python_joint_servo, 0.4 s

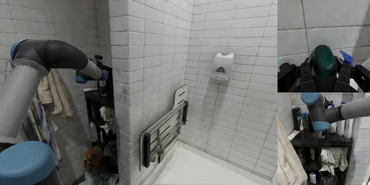R joints -153 -43 68 -175 -136 22, 794 352 328, 86 -37 -35, -39 -92 0, 44. Camera -98 -383 536, 83 45 -34, 48 -88 0
arm.servo_j([-2.676, -0.746, 1.179, -3.057, -2.366, 0.387])
arm.gripper.move(0.044)

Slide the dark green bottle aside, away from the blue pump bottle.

arm.servo_j([-2.656, -0.707, 1.068, -2.969, -2.391, 0.407])
arm.gripper.move(0.004)
